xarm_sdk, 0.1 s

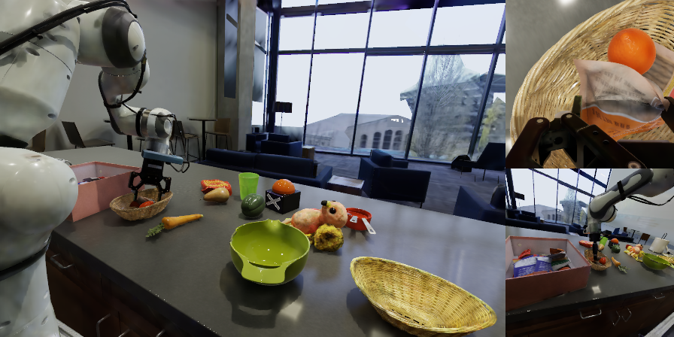R 487 242 39, -37 -9 -92, -80 54 27, 79. Camera -127 -444 382, 89 39 -23, 41 -91 4
arm.set_servo_cartesian([487.2, 242.5, 38.9, 163.9, -15.8, -119.7])
arm.set_gripper_position(761)

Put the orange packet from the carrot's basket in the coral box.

arm.set_servo_cartesian([483.5, 248.4, 26.1, 162.7, -13.9, -120.3])
arm.set_gripper_position(753)
